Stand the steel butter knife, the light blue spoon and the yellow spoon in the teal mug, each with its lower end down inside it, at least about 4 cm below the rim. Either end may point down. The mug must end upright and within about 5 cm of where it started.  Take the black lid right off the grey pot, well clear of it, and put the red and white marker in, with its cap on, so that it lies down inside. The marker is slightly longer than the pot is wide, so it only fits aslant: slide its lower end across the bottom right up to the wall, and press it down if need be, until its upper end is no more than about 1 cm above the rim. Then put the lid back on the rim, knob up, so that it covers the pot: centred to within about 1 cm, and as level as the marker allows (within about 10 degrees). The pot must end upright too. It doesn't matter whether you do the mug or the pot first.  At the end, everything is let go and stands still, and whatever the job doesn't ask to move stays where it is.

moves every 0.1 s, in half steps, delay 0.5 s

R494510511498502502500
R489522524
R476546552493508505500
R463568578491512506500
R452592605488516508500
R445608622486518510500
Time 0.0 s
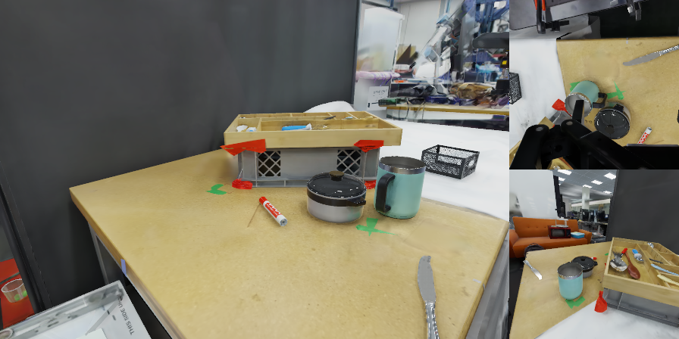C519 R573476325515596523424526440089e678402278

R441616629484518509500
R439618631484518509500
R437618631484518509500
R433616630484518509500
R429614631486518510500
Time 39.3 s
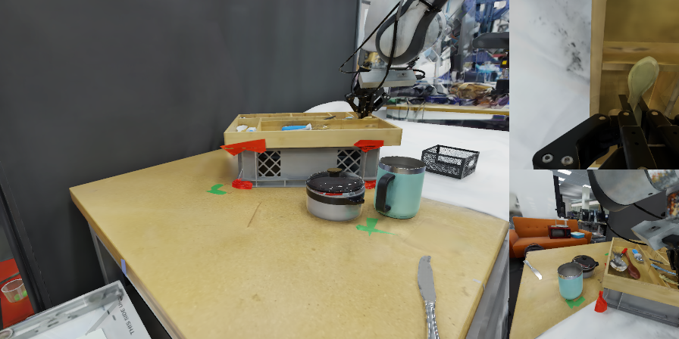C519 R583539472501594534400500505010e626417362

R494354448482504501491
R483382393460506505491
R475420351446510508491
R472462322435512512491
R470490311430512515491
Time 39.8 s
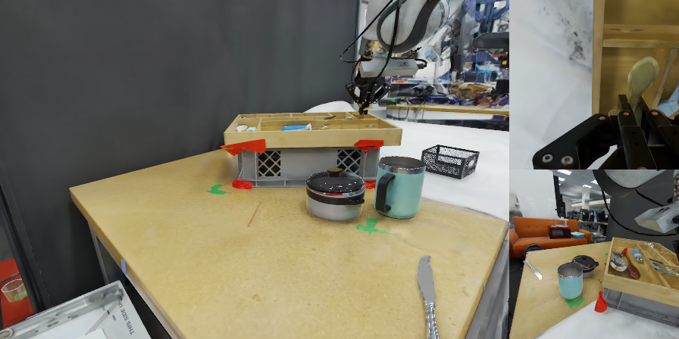C519 R583530473502594535400500506010e627413359

R471504309430514517491
R470506311431514520491
R470502313432514524491
R468498313432516526491
R467500319438514527491
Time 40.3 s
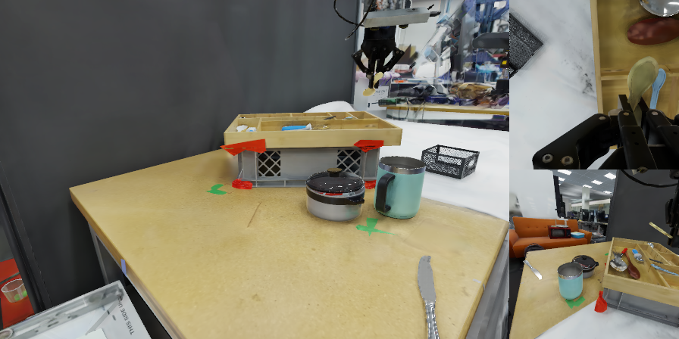C519 R581512451504600509401502516010e632403347

R468506323446514527491
R468516343461510523491
R473524363474506520491
R477522396485502515491
R478520425493502513491
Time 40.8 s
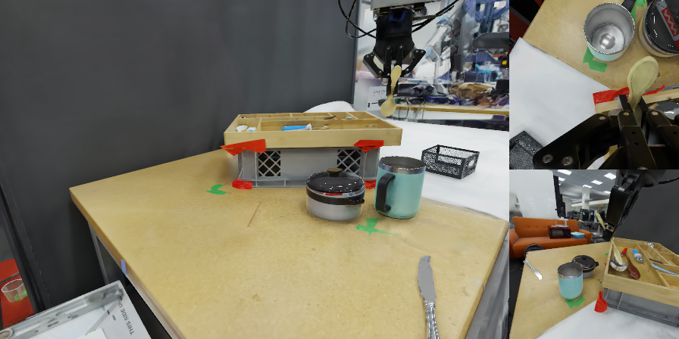C519 R578514414494594465404504528010e635400342

R476510463502502513491
R476502487504502513491
R475496501506500513491
R474494509506500513491
R473494511504500513491
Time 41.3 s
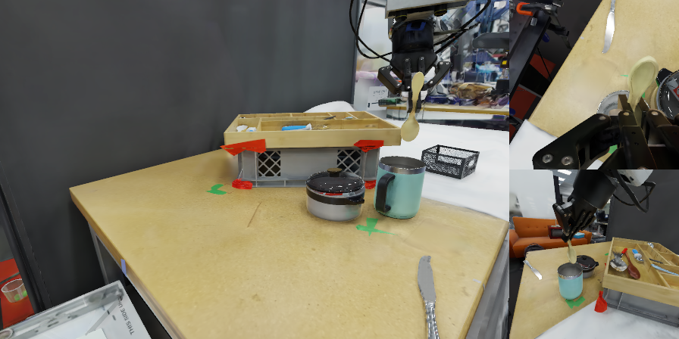C519 R576519387486582445406506533010e637398337

R471496511504500513491
R478496508502500511491
R486498508501500506491
R493498505
R499500506
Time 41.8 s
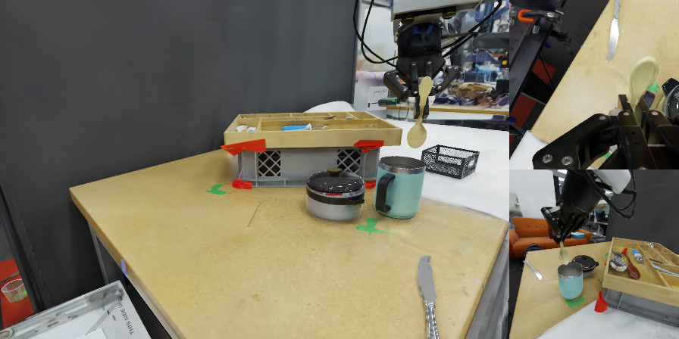C519 R576520382485582445406505533010e637397335

R499500504
hold
hold
hold
hold
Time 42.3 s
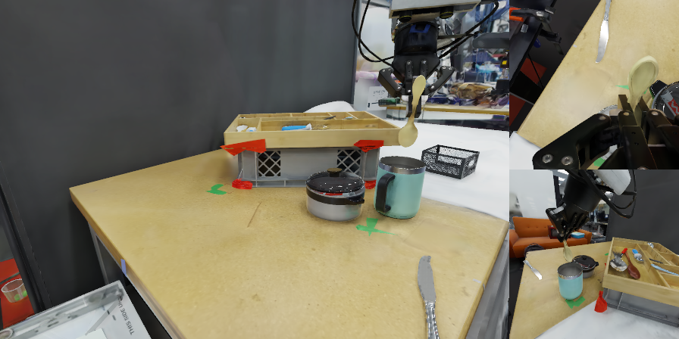C519 R573520383481582446406500533010e637397335

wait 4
R500526502
R501548504
R503580507
R504604509
R506614509
R506614509
R506594509
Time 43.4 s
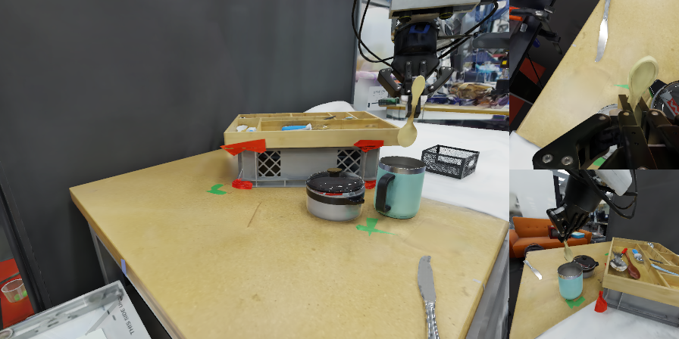C519 R573521384481582446406500533010e637398336

R504574511
R501552514
R501540516
R501524514
R502514511
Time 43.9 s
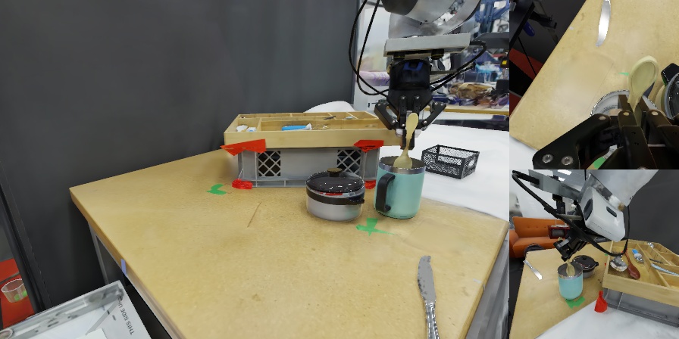C519 R574538385481582445406501534010e633403345

R502506509
R503502507
R503502505
hold
hold
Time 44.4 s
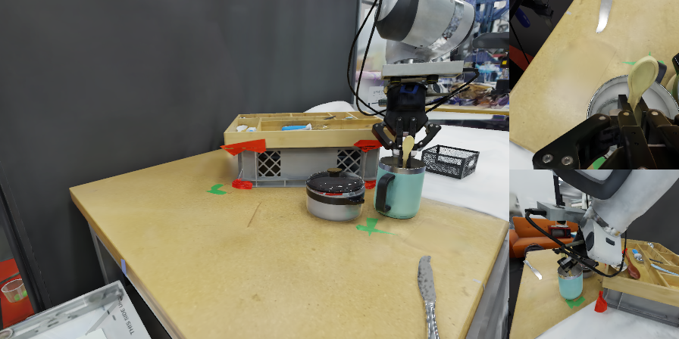C519 R574548386481581445406501533010e630407352

hold
hold
R499500496
R499500496
hold
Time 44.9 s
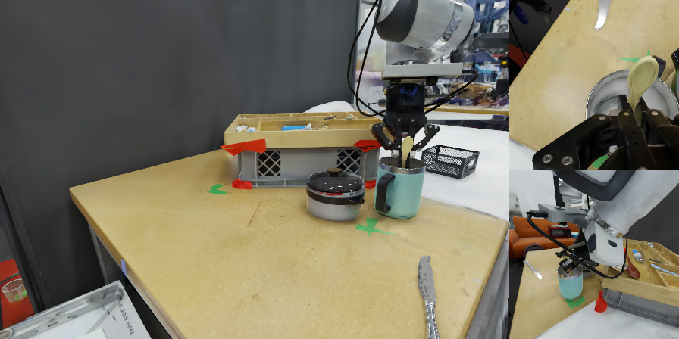C519 R574548387481582445406500533010e630407352

hold
hold
hold
R502500498500502500514
R502500498500500500514
R502500498500500500513
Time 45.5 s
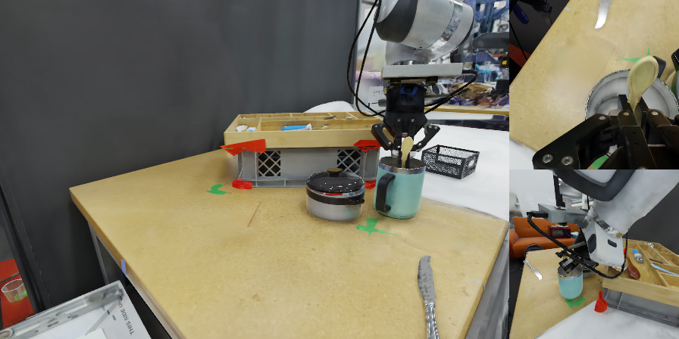C519 R574548387481582445406500533010e630407352

R502500498502500500505
R504478509
R508458520
R512414533513496496500
R517376540524492492500
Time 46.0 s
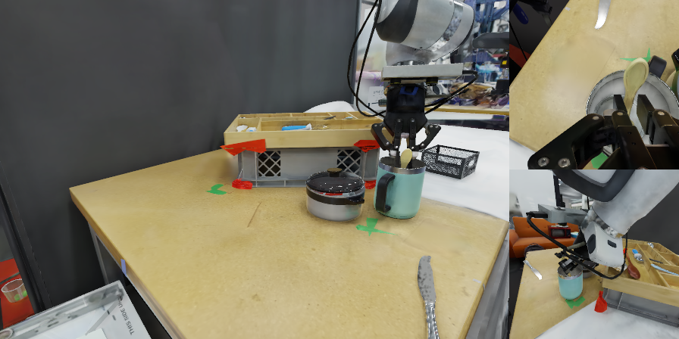C519 R574548387481582446406500533021e630407352

R516358568539486485500
R512354590553484477500
R504386619559484477500
R495422646561484477500
R489458665559486480500
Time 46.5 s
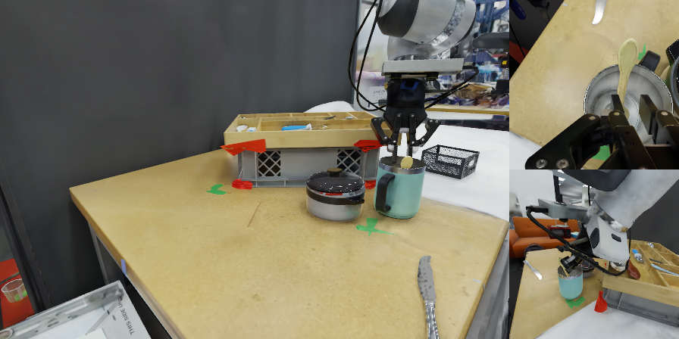C519 R574544391480584449406498533024e631405350

R485480676556486482500
R482490684556488484500
R479494689556488484500
R475498687554488486500
R473500684553488490500
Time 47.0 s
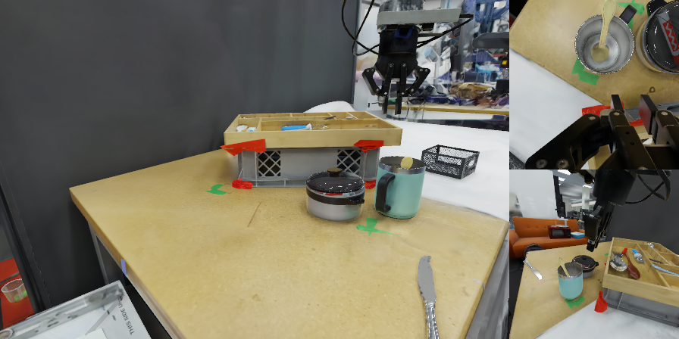C519 R574522411492598480402497521024e635398337

R475514664542492492500
R479526647532494494500
R484536615520498493500
R487538593511500494500
R490528563507502495500
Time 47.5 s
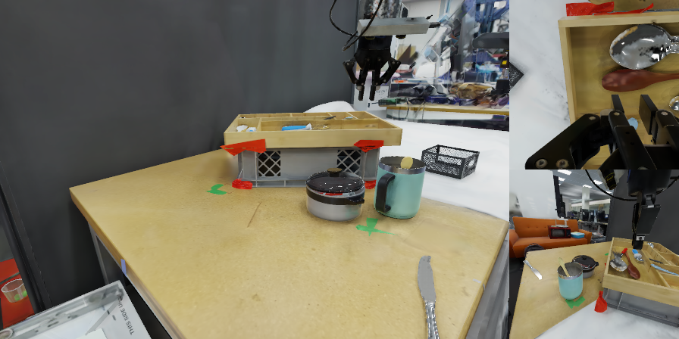C519 R571518443500599517401498510024e631402343

R492516543505502497500
R494506529505502497500
R498500522505502497500
R501500518505502497500
R501502516
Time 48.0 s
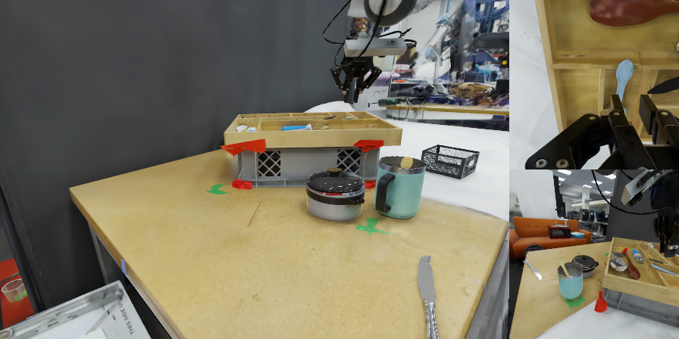C519 R569522463500595532400498506024e626409352

R501504514
R502506511
R501504506
hold
hold
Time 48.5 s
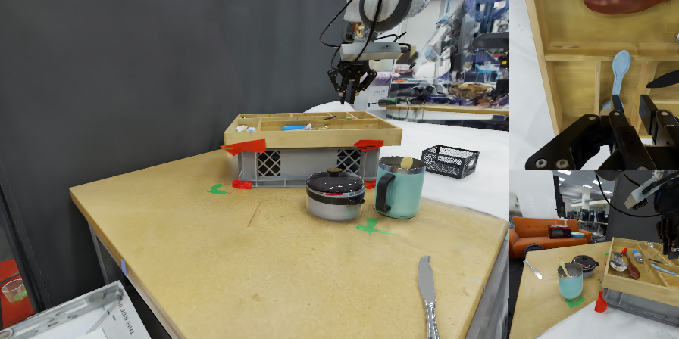C519 R568523466501594533400498506024e624411355

hold
R503498496
R503498496
R503498496
R503498496
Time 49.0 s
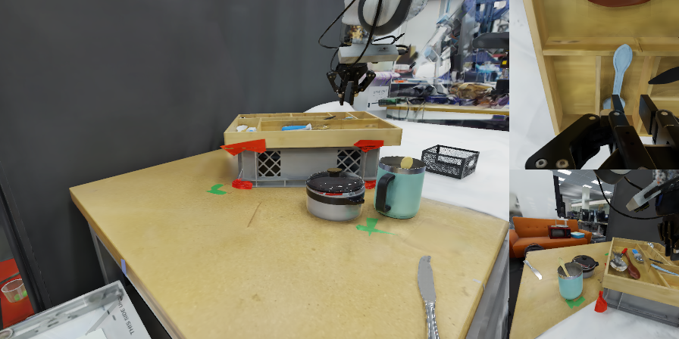C519 R568524467502594534400499507024e624412356

R503498496
R503498496
R503498496
R503498496
R503498496
R503498496
R503498496
R503498496
R503498496
R503514505
R504530513
R503544519
R500558522
R495560528
R490556533
R487552534
R488548532
R488544530
R491542527
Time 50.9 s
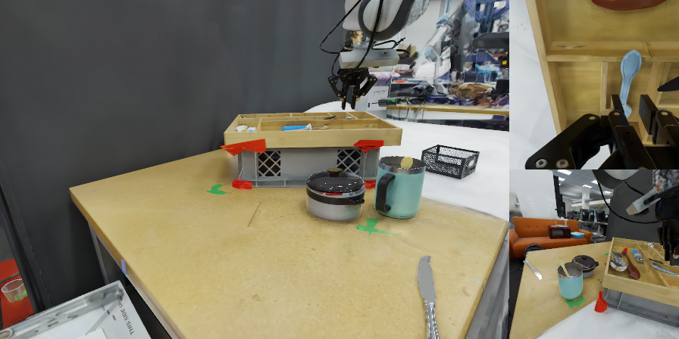C519 R569528467503594533400501508024e623414357

R496536524
R498532522
R500526520
R501522518
R501518518
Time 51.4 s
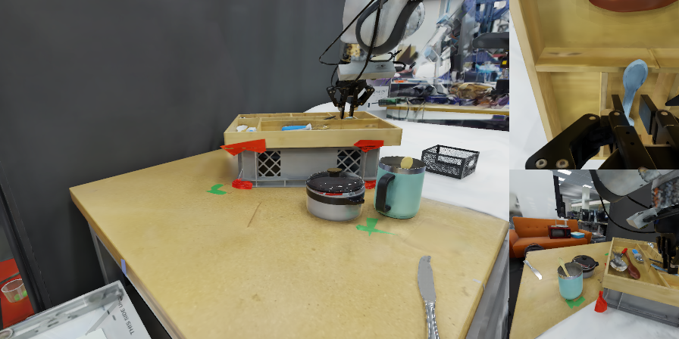C519 R569535469503594533400501507023e621417361

R501516518
R501514518
R501510514
R500504510
R501500506
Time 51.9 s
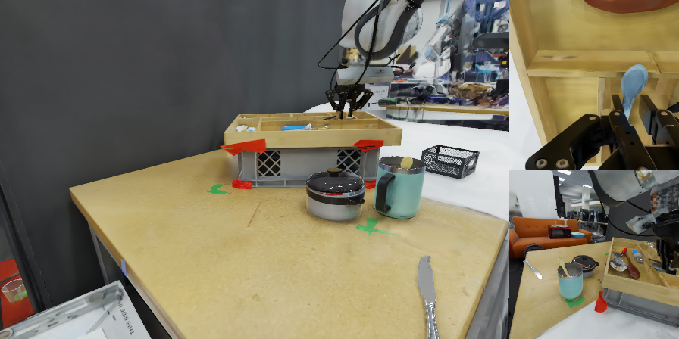C519 R568537470503594533400500507023e621419362

hold
hold
hold
hold
R500498498500502500477
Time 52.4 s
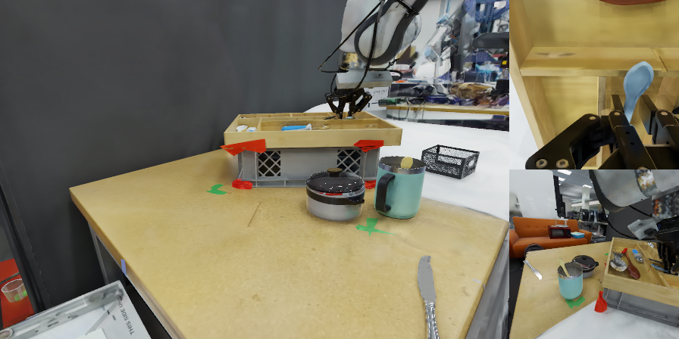C519 R568539472502594534400500507023e620421363

R500498498500502500477
R498498498500500500481
R495498495498500500490
R493498495498500500491
R491498494498500500491
R493482493498500500491
